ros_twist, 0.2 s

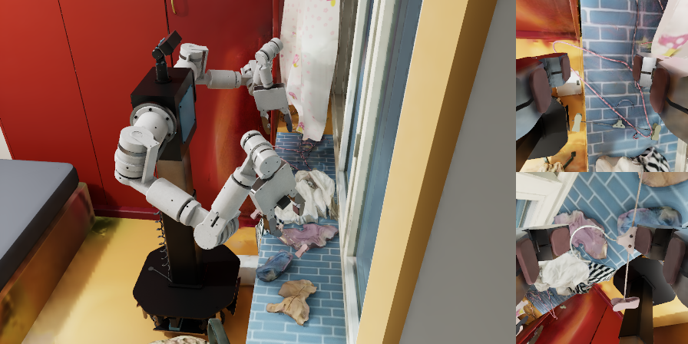R 518 -374 206, 26 30 -92, -68 -63 -39, 76. L 437 444 128, 18 25 -95, 98 -5 17, 101. Camera 532 -1624 1276, -8 82 -56, 100 10 0

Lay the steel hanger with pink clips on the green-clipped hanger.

right_twist: {linear: {x: 0.006, y: 0.247, z: 0.056}, angular: {x: 0.10, y: -0.14, z: 0.48}}
right_gripper: {position: 0.072}
left_twist: {linear: {x: 0.000, y: 0.000, z: 0.000}, angular: {x: 0.00, y: 0.00, z: 0.00}}
left_gripper: {position: 0.101}
